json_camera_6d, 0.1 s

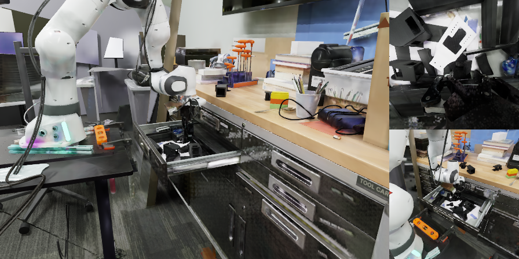R -34 40 1369, 0 95 31, -27 -30 92, 64. Camera 257, 0 -95 -31
{"arm": {"position": [-0.034, 0.040, 1.369], "rotation": [-0.964, 0.083, -0.253, -0.266, -0.300, 0.916], "gripper": 0.064}}

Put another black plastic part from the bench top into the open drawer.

{"arm": {"position": [-0.037, 0.015, 1.359], "rotation": [-0.964, 0.076, -0.255, -0.266, -0.300, 0.916], "gripper": 0.064}}
